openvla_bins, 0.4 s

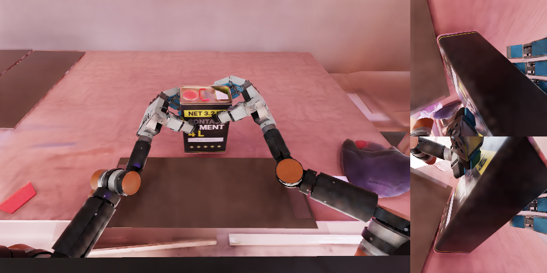R 43 -90 647, -84 35 42, -13 62 -77, 83, tips -98 -47 146, -134 -161 144, -98 -166 142, -63 -171 138. L -49 -63 677, 80 32 51, -21 -65 73, 82, tips -100 38 146, -124 154 144, -89 160 142, -54 161 135. Base. Head 0 47. Camera 642, 1 -68 -73

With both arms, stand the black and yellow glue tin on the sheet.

128 141 116 129 130 130 61 128 129 128 129 129 128 128 128 128 128 129 128 128 141 117 128 129 130 59 128 128 128 128 128 128 128 128 128 128 128 128 128 128 128 128 128
